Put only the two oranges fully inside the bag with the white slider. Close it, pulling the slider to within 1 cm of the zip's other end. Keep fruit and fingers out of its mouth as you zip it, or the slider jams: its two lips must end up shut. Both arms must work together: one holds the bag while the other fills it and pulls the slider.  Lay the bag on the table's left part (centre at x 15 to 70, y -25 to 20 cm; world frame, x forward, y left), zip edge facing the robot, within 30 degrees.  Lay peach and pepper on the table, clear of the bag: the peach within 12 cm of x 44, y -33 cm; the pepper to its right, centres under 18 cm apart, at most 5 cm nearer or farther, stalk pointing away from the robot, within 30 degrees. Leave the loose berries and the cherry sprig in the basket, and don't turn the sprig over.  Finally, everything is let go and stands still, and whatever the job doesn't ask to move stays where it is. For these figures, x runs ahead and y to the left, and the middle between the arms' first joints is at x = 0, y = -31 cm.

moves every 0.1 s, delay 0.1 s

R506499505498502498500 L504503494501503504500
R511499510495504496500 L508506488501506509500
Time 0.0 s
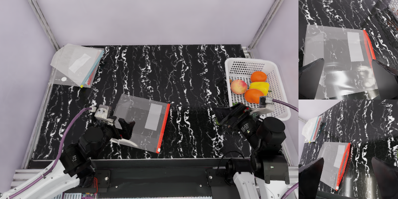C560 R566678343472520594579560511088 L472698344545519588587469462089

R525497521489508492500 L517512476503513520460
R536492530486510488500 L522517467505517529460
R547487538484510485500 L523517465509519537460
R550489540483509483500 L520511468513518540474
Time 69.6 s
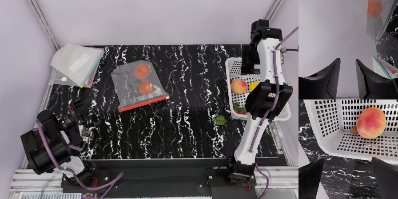C560 R609698410535591522486528405087 L436699366581503558489599511030

R494548474475501508500
R491541476479500508500
R491532480483500507500
R491519483488500506500
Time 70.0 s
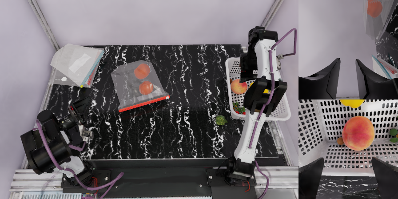C560 R611711406533594505484511402087 L436699366581503558489599511030

R491510485491500506500
R490506486492500505500
R489506486492500505500
R489506486492500505500
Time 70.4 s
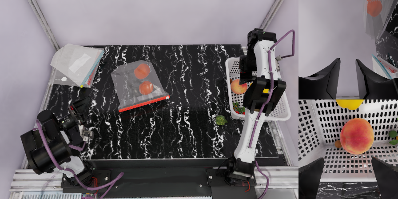C560 R611713406533594503484509402087 L435699366581503559489599511030

R489506486492500505500
R490505487492500505500
R490505489493499505500
R491503492495499505500
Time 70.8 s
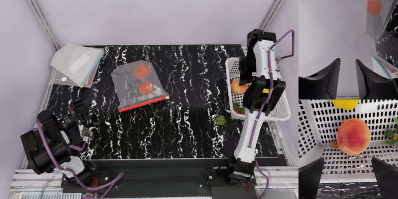C560 R611714404532595500483505402087 L435699366581503559489599511030

R492501494497500504500
R494499497
R497499500
R498500502
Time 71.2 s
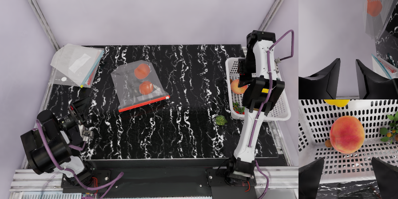C560 R609714402529596496483501401087 L435699366581503559489599510030

R499500502
R500499502
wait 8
R502504501
R503509501
R505519499
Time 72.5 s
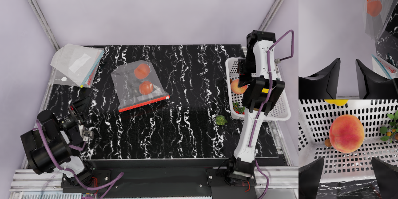C560 R609715402528596496483501401087 L435699366581503559489599510030

R507527497
R509529497
R513523501504499499500
R514515503506499498500
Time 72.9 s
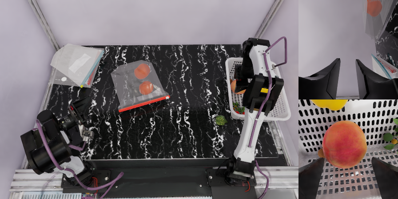C560 R609726401527596491483496402087 L435699366581503559489599510030

R515511503506499498500
R512505502505499498500
R510501501504499499500
R508496500503499499500
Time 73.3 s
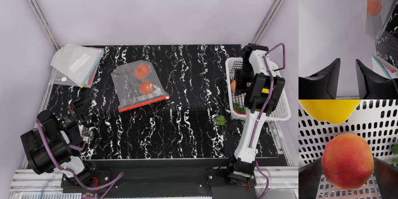C560 R611733401528596494482499402087 L435699366581503559489599510030

R506493498
R505493496
R504493495
R504493494
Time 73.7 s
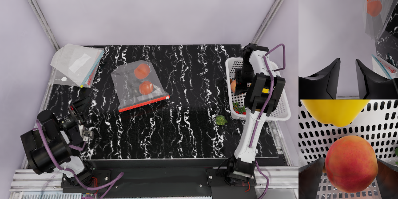C560 R612734402528596495482500402087 L435699366581503559489599510030

R504493494
R504493494
R504493497
R502496498
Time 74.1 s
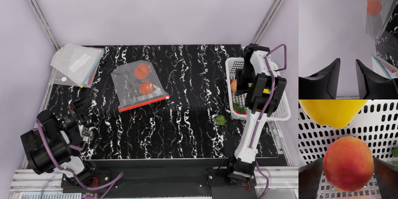C560 R613732401528596495483500401088 L435699366581503559489599510030

hold
R499502499
R499502499
R499502500
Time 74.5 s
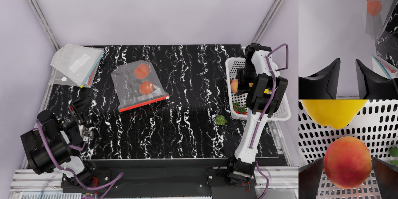C560 R613731401528596496483501401088 L435699366581503559489599510030

hold
hold
R500501500500500500460
R500501501500500500460
R500501500500500500470
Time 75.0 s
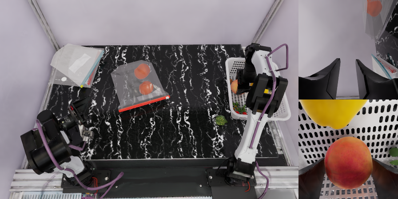C560 R613731401528596496483501401077 L435699366581503559489599510030

R500501500500500500472
R500496500500500500472
R500490500500500500472
R500473499
R501455499
R500434498503498499490
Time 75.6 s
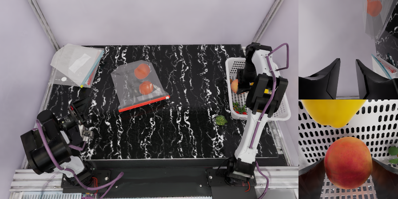C560 R613729401528596497483501401076 L435699366581503559489599510030

R498424493504496499490
R487423489506489498490
R476421489509483497490
R454433494509474497490
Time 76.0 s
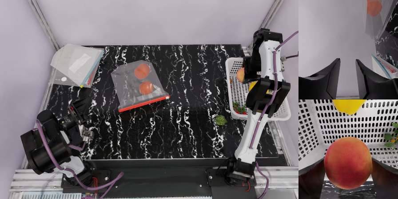C560 R614708403530595506487510401076 L435699366581503559489599510030

R436442503509468497490
R421466511506463498490
R414487514502461498490
R415505513498461499490
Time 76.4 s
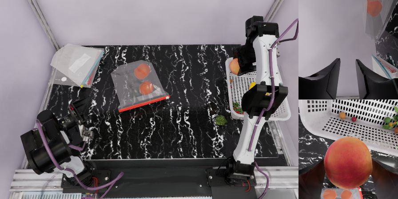C560 R596692403529593522518518403076 L435699366581503559489599510030

R416513515498461499490
R418522517498462499490
R418532519497462498490
R419540519497463498490
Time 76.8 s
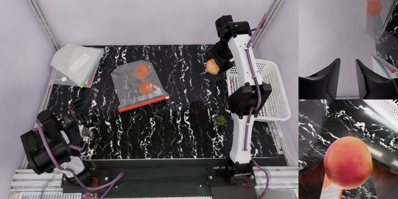C560 R570694404521593530554514417076 L435699366581503559489599510030

R420542519498464498490
R424544517498466499490
R427544516499468499490
R442549513498474500490
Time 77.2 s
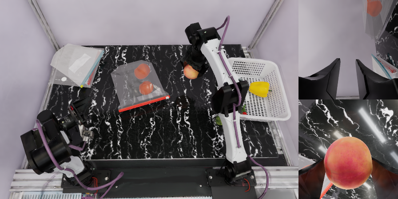C560 R547707407514594532580508441076 L435699366581503559489599510030

R457554508495480499490
R476554505494488499490
R488554507494494499490
R494547506496497500490
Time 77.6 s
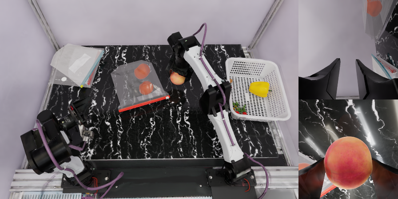C560 R535721407510595529590503457076 L435699366581503559489599510030

R494541507
R494533506
R493517509502499503490
R492506512504499504490
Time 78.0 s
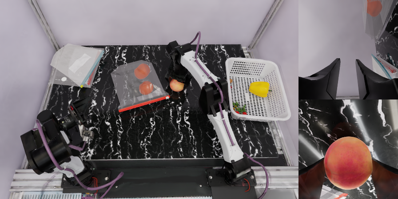C560 R535733406513597523591498458076 L435699366581503559489599510030

R493506509503499503490
R495506506
R495506504
R496506503500500502514
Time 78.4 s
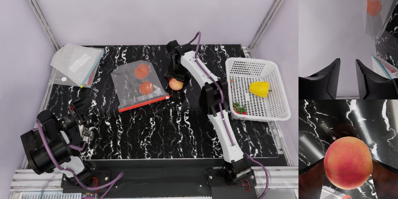C560 R534733408511596526591501458076 L435699366581503559489599510030

R496506502500500502514
R496506502500500502513
R497506502
R498506500
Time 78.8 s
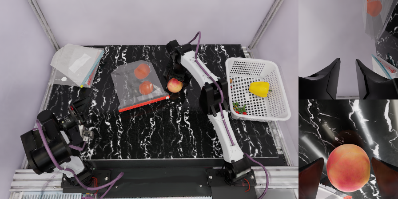C560 R534733409510596527591502458088 L435699366581503559489599510030

R500506499
R501506498
R501504499
R501502499
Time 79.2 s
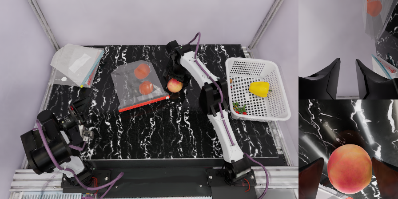C560 R533734408509596526591503459088 L435699366581503559489599510030

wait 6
R500494499
R499488498
R498473496502500500500
R498459495504500501500
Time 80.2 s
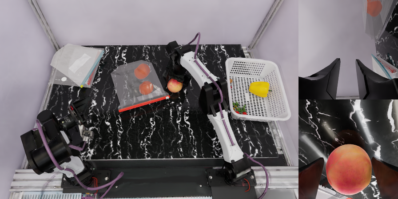C560 R533734408509596526591502459088 L435699366581503559489599510030

R502442494508504502500
R506425494512508502500
R521408496517516502500
R536402496519524501500
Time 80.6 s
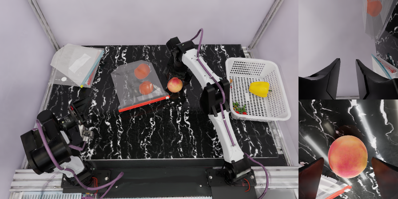C560 R533724407508595529590505456088 L435699366581503559489599510030

R560417494516532498500
R579436493512537496500
R593460490506541493500
R597472488504543492500
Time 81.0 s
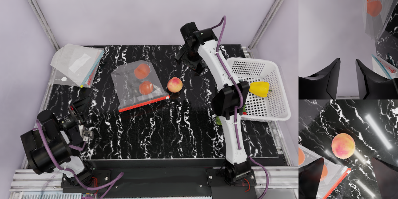C560 R547700408516590540575515435088 L435699366581503559489599510030

R596480486504543491500
R595484484504543491500
R595486483505543490500
R595488484505542489500
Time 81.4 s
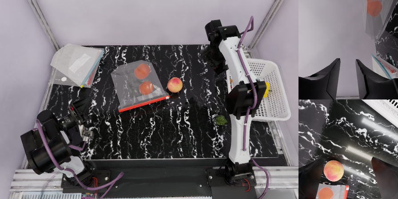C560 R575698406536589529543512411088 L435699366581503559489599510030

R595494484504542487500
R594499483503541487500
R592506483503540486500
R591514486502539485500
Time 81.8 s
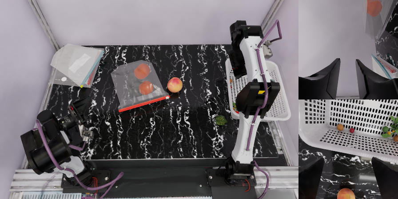C560 R603699404551585514505513401088 L435699366581503559489599510030

R580522488501534486500
R569526489500529487500
R548530490499520490500
R534533492498513492500
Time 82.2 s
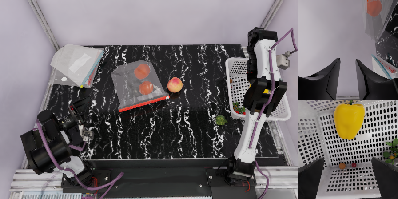C560 R626707401560580495473514405088 L435699366581503559489599510030

R522530495498507493500
R516524498498504494500
R513512500500503494500
R512504500500502494500
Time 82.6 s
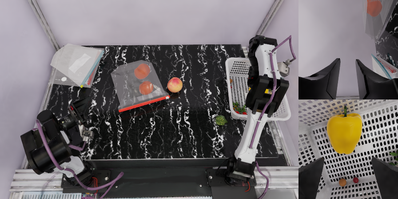C560 R631717400560579489467512406088 L435699366581503559489599510030

R510501497499502494500
R510499496498502495500
R509499494498502495500
R509499494497502495500
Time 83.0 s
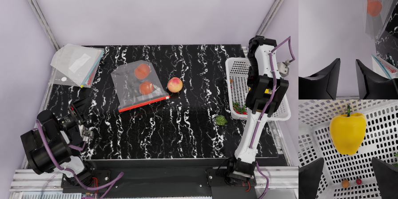C560 R631718401561579490466514407088 L435699366581503559489599510030

R508499495498501496500
R505499495498501497500
R503500497
hold
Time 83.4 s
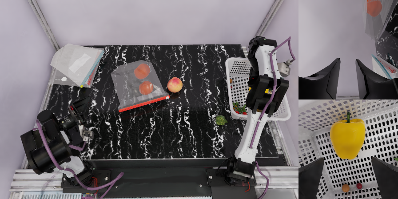C560 R634717400564576488466514407088 L435699366581503559489599510030

hold
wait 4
R502503500
R505507498
R513515496
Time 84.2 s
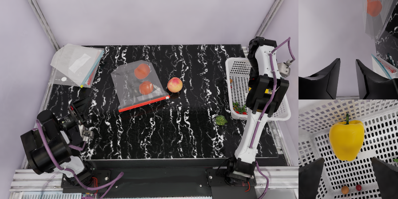C560 R634718399564575487465513407088 L435699366581503559489599510030

R520520496
R524519498503499500500
R525516502505498499500
R521511504505497499500
